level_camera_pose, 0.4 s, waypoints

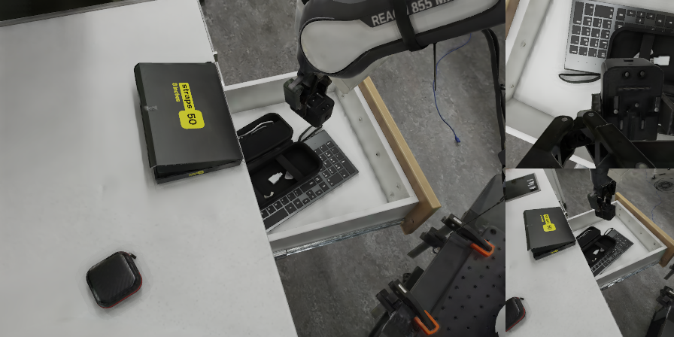R 111 582 471, 2 100 -1, -72 0 -70, 50. Camera 632, 0 87 49, 100 0 0
R528645368502600499428500430050

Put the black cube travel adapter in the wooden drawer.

R535665394500600499419500442040
